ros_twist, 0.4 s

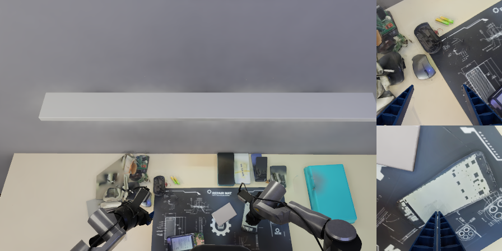R 349 -237 33, -1 1 -100, 72 -69 -2, 1. L 359 236 114, 47 -27 -84, -49 -87 0, 74. Camera 63 22 1362, 48 3 -87, 3 -100 -2

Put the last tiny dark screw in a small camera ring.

right_twist: {linear: {x: -0.014, y: -0.171, z: -0.009}, angular: {x: 0.00, y: 0.00, z: 0.00}}
right_gripper: {position: 0.000}
left_twist: {linear: {x: 0.000, y: 0.000, z: 0.000}, angular: {x: 0.00, y: 0.00, z: 0.00}}
left_gripper: {position: 0.076}
